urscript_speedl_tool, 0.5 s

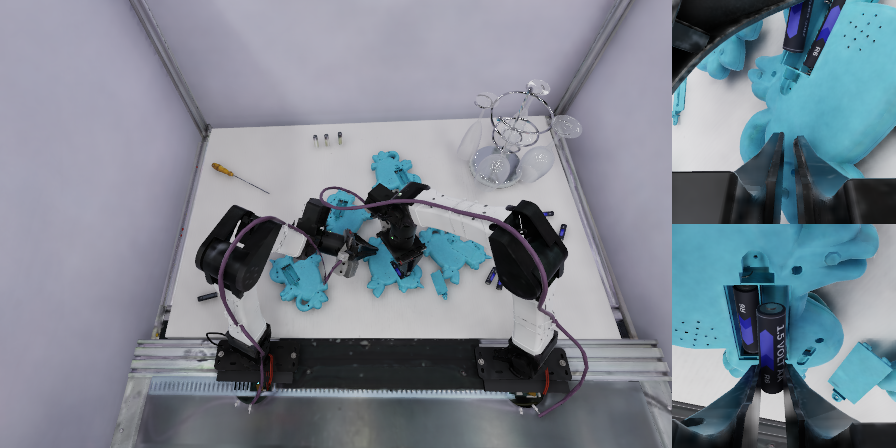R 118 882 363, 0 100 -3, 90 1 44, 13. L 40 888 413, 94 29 -19, -34 67 -66, 7. Camera 934, -6 87 49, 100 6 0

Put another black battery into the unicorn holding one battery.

speedl(in_tool([0.028, -0.001, 0.001, 0.00, 0.11, 0.00]), a=5) # right
rq_move(255) # right
speedl(in_tool([-0.001, 0.000, 0.000, 0.00, 0.00, 0.00]), a=5) # left
rq_move(233) # left
